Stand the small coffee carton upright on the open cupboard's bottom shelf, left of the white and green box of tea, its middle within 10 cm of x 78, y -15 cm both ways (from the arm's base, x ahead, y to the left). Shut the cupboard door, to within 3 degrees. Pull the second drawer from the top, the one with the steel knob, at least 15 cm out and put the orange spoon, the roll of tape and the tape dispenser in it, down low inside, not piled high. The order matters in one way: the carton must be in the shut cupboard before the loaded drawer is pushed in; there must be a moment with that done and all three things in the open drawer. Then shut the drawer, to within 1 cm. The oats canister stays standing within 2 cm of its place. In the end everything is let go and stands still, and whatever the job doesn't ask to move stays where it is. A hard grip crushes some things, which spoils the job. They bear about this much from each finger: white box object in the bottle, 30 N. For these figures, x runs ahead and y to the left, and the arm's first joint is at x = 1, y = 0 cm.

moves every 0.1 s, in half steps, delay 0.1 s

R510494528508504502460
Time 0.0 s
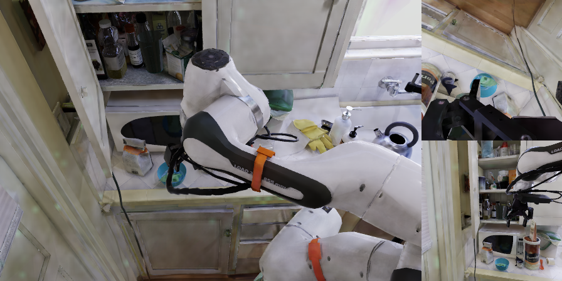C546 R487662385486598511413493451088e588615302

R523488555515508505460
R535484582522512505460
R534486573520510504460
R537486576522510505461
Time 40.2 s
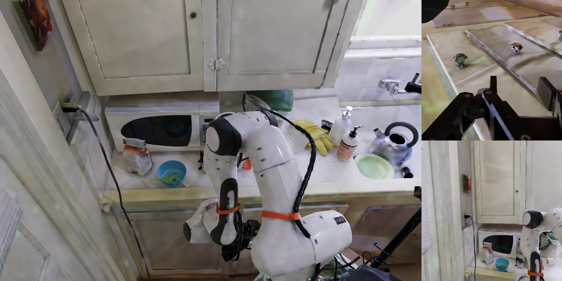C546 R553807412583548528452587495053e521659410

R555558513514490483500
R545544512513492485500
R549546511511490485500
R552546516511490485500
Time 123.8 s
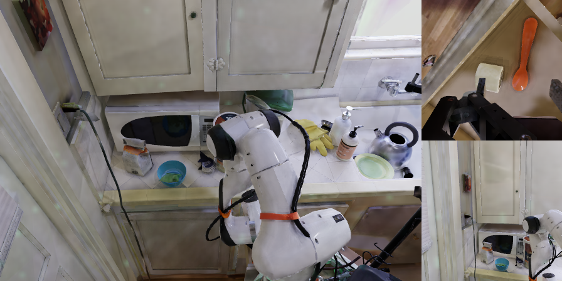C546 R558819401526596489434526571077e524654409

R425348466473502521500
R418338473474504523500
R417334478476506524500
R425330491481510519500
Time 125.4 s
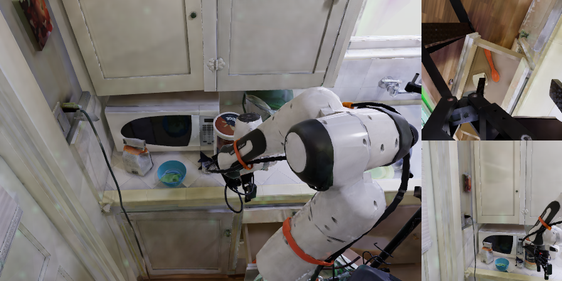C546 R528745418503599489469512594077e558599347

R425480552518534483500
R416486556520534483500
R410494560522536484500
R413500559522534484500
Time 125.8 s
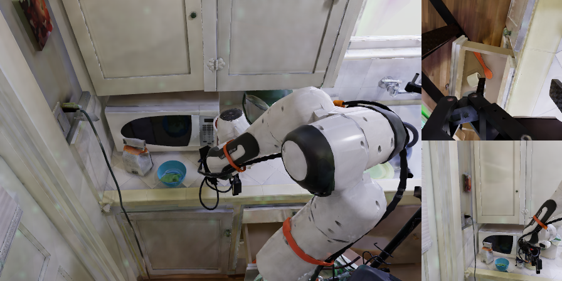C546 R518741424509600498483504599077e555599347

R406504565521534486500
R403508570521534486500
R400508574521534486500
R406514586518530489500
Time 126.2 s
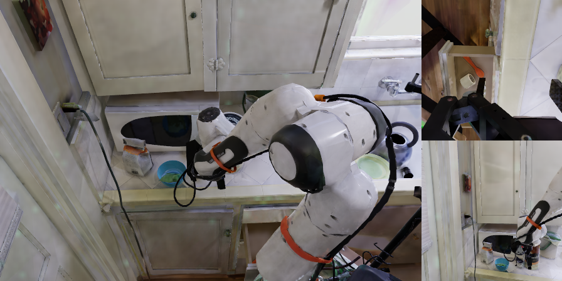C546 R507740431515599507497493600077e549600351

R413518592516528490500
R424522596513526492500
R438522579509522490500
R446524571506516494500
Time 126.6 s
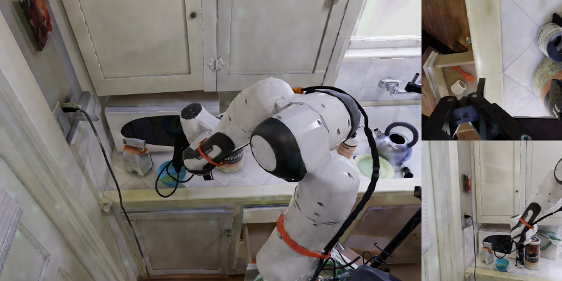C546 R500740442519597512507486599077e542602359

R453522563504512495500
R458520560504510495500
R464518554503510497500
R470516549503510497500
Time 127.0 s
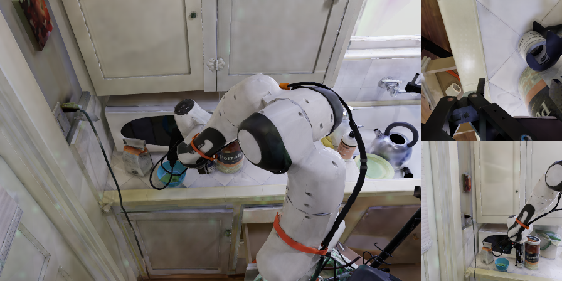C546 R497741449521597513509485598077e537605364

R472516544503510497500
R474516538503510497500
R475516534503510499500
R475514534503508499500
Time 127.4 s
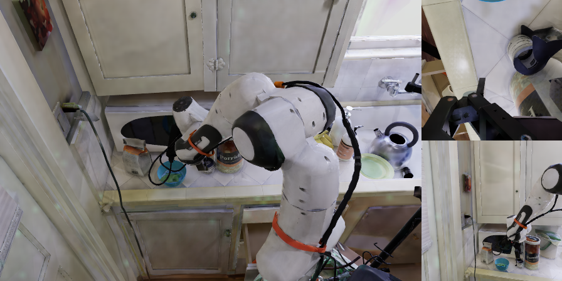C546 R496742453521597513511484598077e535606367

R475514532503508499500
R475514528503508499500
R475514521503508499500
R476512516503506499500
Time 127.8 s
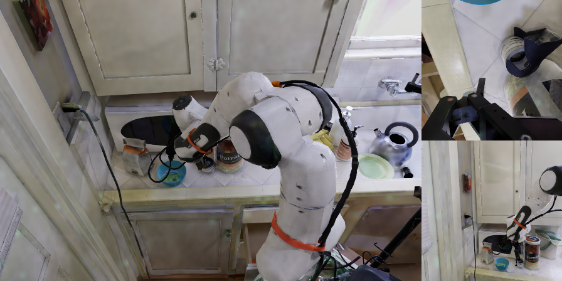C546 R496743456522597514511484598077e534607369

R477512514503506499500
R477510512503506499500
R477510512503506499500
R478510510
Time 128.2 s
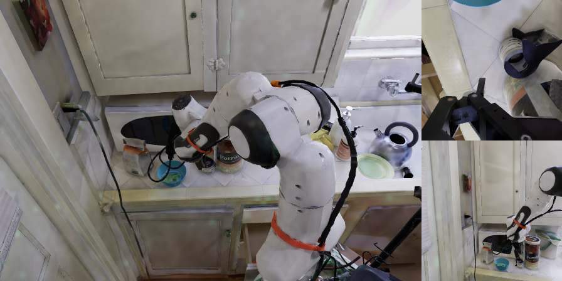C546 R495743457522597514513483598077e534608369

R481508507
R489506503
R496502501
hold
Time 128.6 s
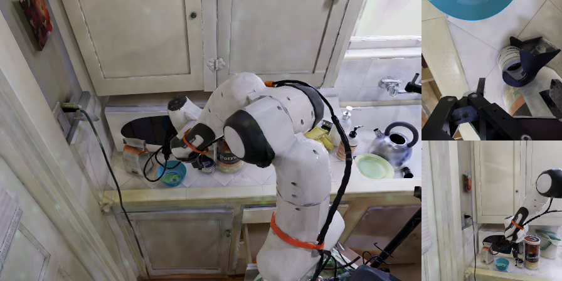C546 R492745457522596514514483598077e532609371

R504496499
R504494499
R503496497
R501496496
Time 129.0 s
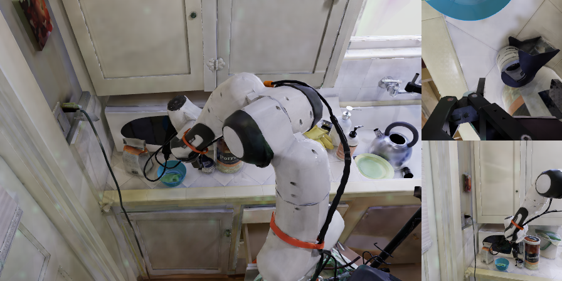C546 R493745458523596514514482597077e531609371

R501496496
R501496496
R501496496
R501496496
R501496496
R501496496
R502498494
R502500494
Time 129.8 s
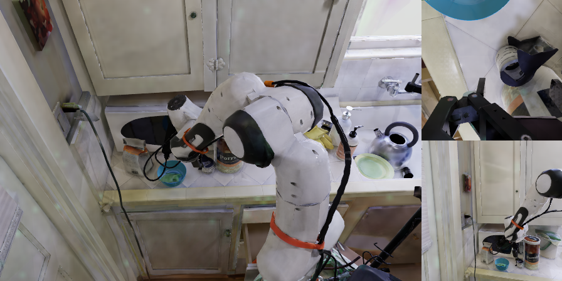C546 R493744458523596514514482597077e532609371

R502502494
R501502496
hold
hold
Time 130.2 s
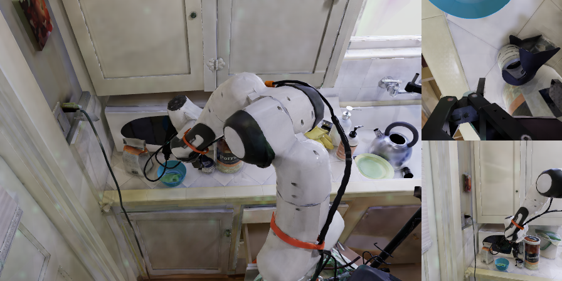C546 R493744457523596514514483597077e531609371

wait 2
R505526506499502496500
R508548509501504490500
R510564514502506486500
R506558514502508488500
R502558520502508492500
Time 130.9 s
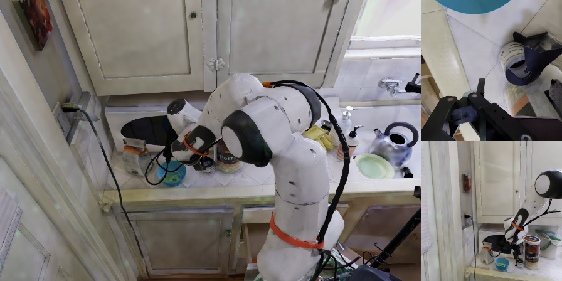C546 R495749456527595513513482598077e530610372

R499550525503506497500
R499544529504506499500
R497542529504504499500e459528519
R496538528504504499500e457528516
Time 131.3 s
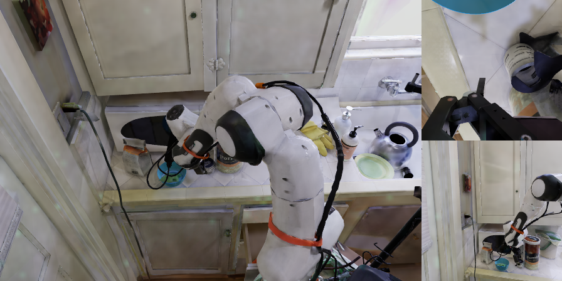C546 R497754457529595513514482597077e527613375

R492538525
R490536520
R490536520501504503500
R492534520501506504500
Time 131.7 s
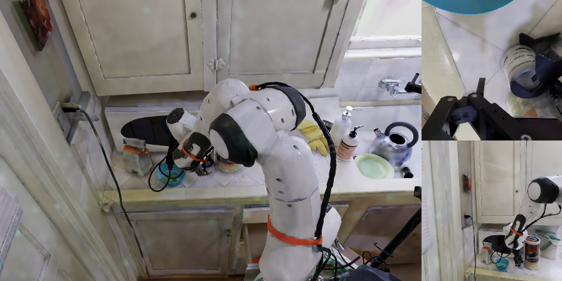C546 R497756458530594514513481597077e524614375

R492532520501506504500
R492532519501506504500e469524513
R490532518e469524513
R491532516
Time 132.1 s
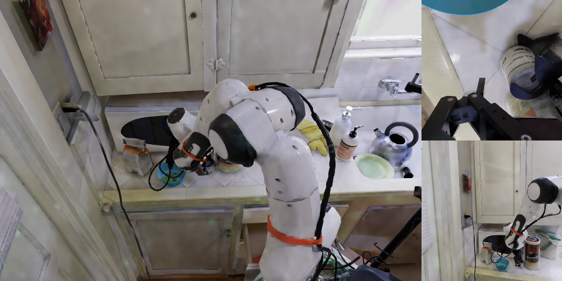C546 R497756458530594514515481597077e524614375

R491532514
R491532514
R491532516
R491532516
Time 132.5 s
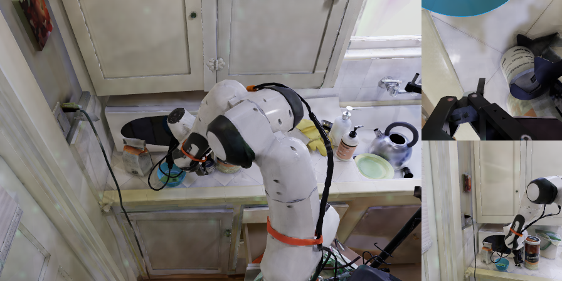C546 R497756458530594514515481597077e523614375

R491532516499500502460
R491532516499500502460
R491532514499500502460
R494538506497500501460
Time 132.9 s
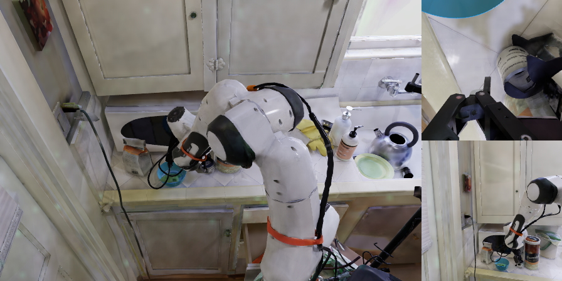C546 R497755460529594515516479597056e523614375

R494544498496500501460
R494548492496500501460
R496554492496500501462
R497552495496500501472
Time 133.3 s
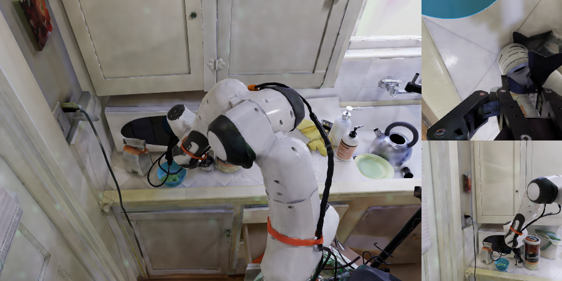C546 R497754460529594516515479597021e523614375

R495548496496500501479
R497548497496500501480
R497548497496502501480
R497548497
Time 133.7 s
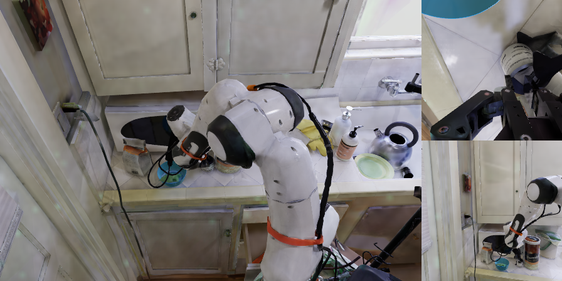C546 R497754460529594516515479597020e523614374

R497548497
R497548497
R497548497
R488514486
R479482473
R470450461
R465418451496502501482
R475426459497502501489
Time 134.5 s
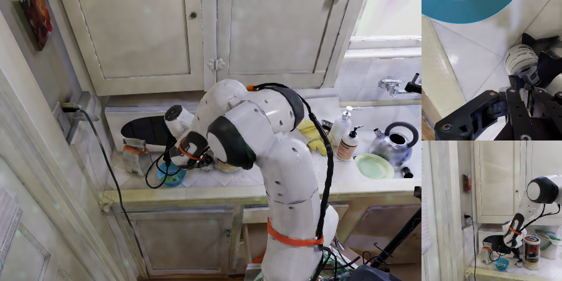C546 R493751458530594515514480597004e524613372

R488440471
R502464482499506502500
R508484488498506499500
R507492492498506499500
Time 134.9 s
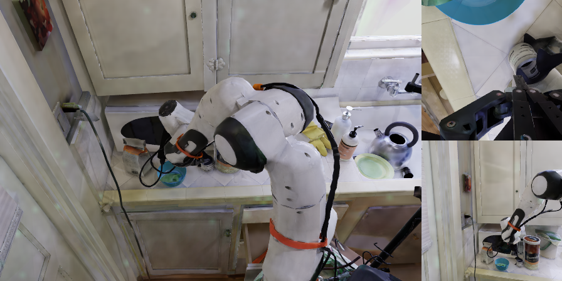C546 R491745455529595515513480597000e527610369

R504492493498506499500
R502492494
R501492498
R498492499
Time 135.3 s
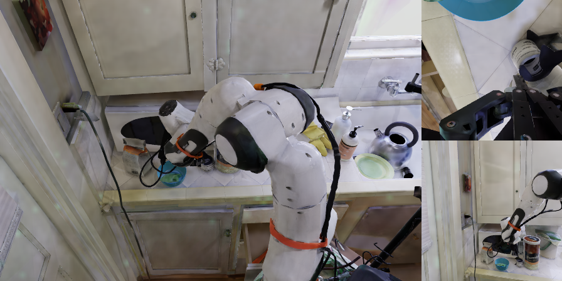C546 R492745454529595514515481597000e527609368

R498494499
hold
hold
hold
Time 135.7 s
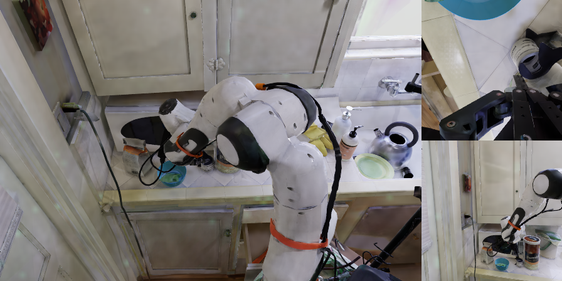C546 R492744454529595514516481597000e528609368

hold
hold
R502502507500500500540
R504502514500500500540
R505502518500500500540
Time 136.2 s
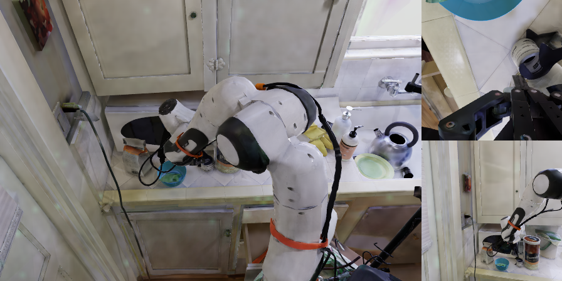C546 R492744454529595514516481597011e528609368

R505502525500500500540
R504502526500498500540
R501504523500498500540
R500506521500496500539
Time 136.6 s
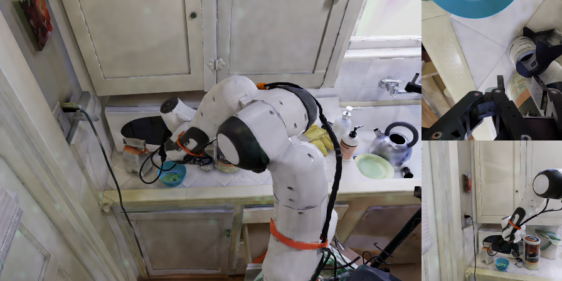C546 R493743455529595514517481597046e528609368

R498506518500496500531
R497508516500496500522
R497508516500496500513
R497508516
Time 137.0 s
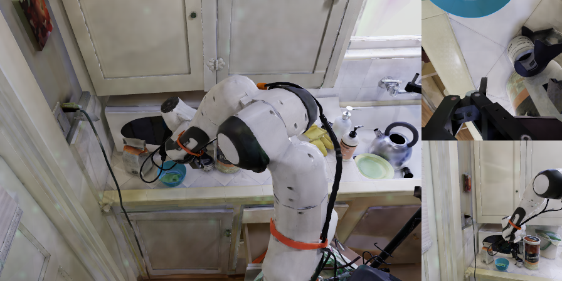C546 R493743456529595514518481597077e528609369

R497508516
R498506514
R497506510
R498504506
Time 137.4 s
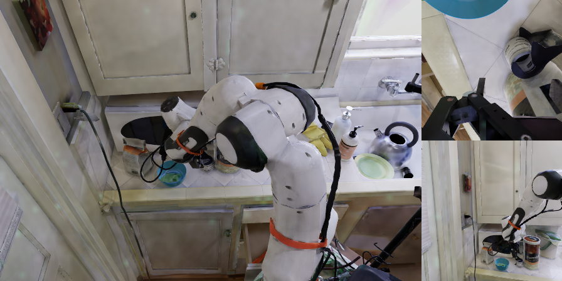C546 R493744457529595514516481597077e527610369

hold
hold
hold
hold
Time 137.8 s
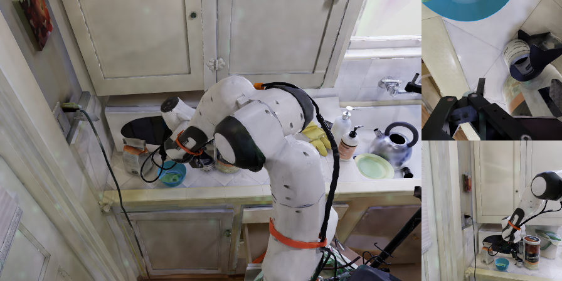C546 R492744458529595514516481597077e527610370

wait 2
R501498498
R499498496
R499498496
R499498496
R499498496
R499498496
R499498496
R499498496
R499498496
R499504510507508511511
R499510523515516519511
R503516532521524527509
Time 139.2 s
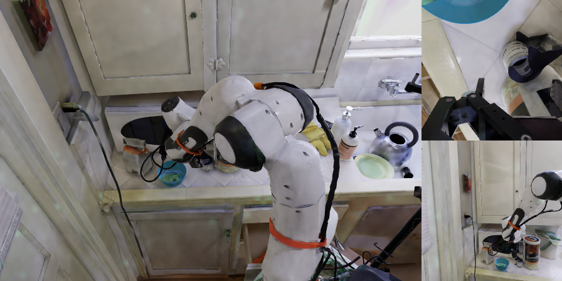C546 R491745459525595516518479596088e527610370

R508520536525530533500
R512534529518526524500
R512544521510518514500e473518513
R509538511505512506500e466518508
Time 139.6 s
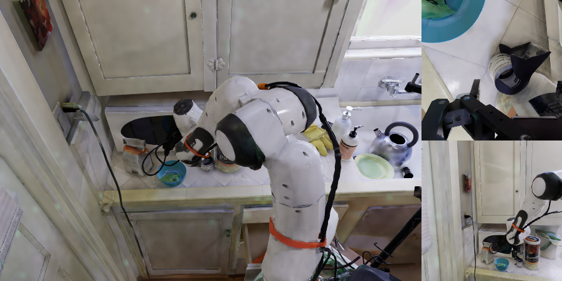C546 R493747464515596523531473591088e527611371

R503544511503508503500
R498546512
R502546513
R504536514e457526510
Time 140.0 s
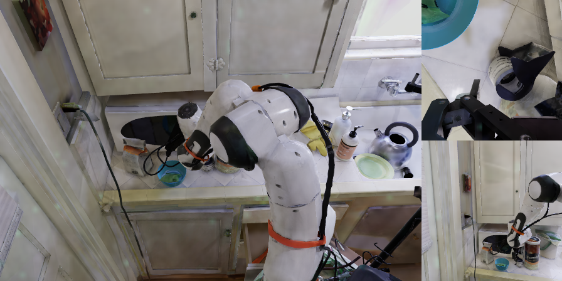C546 R493752465513596524534473590088e524612372

R504532514e456526505
R502528515
R500530513
R502532515
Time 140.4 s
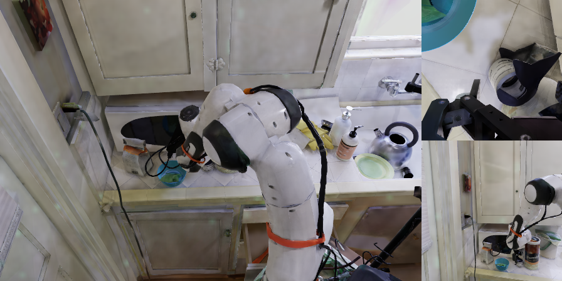C546 R493755465513596523535473590088e520614372

R503532518
R503528518e462526507
R501522517e465524506
R499516516
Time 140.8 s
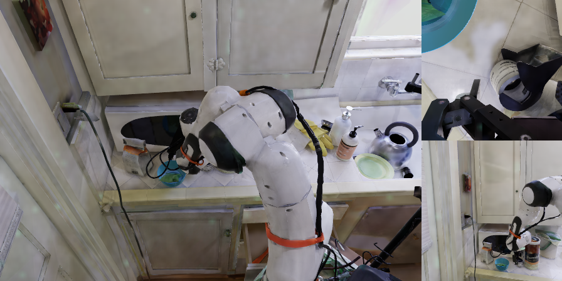C546 R494758465513596523535474590088e518616373

R495514515
R496512513
R498510514
R498510512
